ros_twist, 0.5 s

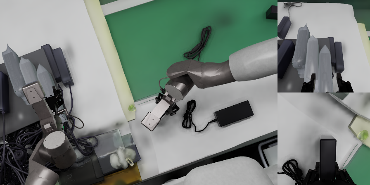R 322 -30 18, -9 16 -98, 87 50 0, 32. L 465 325 196, 79 4 -61, 6 -100 0, 47. Camera 141 131 1255, 21 -7 -97, -33 -94 0

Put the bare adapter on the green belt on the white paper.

right_twist: {linear: {x: 0.000, y: 0.000, z: -0.018}, angular: {x: 0.00, y: 0.00, z: 0.00}}
right_gripper: {position: 0.000}
left_twist: {linear: {x: 0.000, y: 0.000, z: 0.000}, angular: {x: 0.00, y: 0.00, z: 0.00}}
left_gripper: {position: 0.048}
